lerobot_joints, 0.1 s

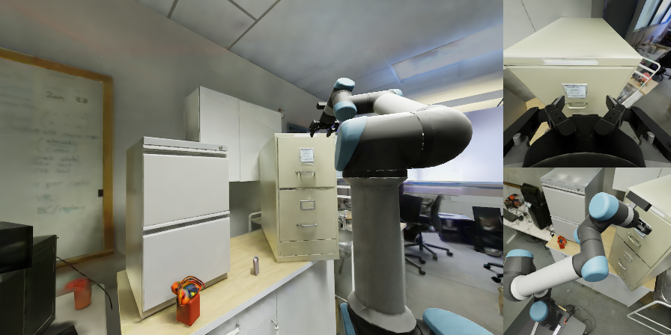R joints -236 -89 59 -112 -70 -14, 513 -363 736, 70 -43 -58, -52 -85 0, 85. Camera -33 511 543, 81 -59 3, -59 -81 -2
{"j1.pos": -235.7, "j2.pos": -89.1, "j3.pos": 58.6, "j4.pos": -111.9, "j5.pos": -70.3, "j6.pos": -14.4, "grip.pos": 100}

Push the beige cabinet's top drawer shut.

{"done": true}
